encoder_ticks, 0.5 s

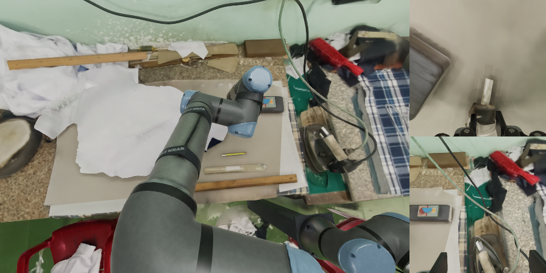R joints -73 -53 -112 -78 81 16, 370 -378 420, 48 -2 -87, -3 -100 0, 88. L joints -109 -120 -101 -42 98 128, 570 1 26, 16 8 -98, -54 84 -1, 24. Camera 291 159 748, 20 -6 -98, -9 -100 4
1218,1446,779,1162,2968,2231,88,804,687,895,1572,3158,3505,24

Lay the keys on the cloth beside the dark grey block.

1218,1446,779,1162,2968,2231,88,802,681,890,1580,3157,3505,35
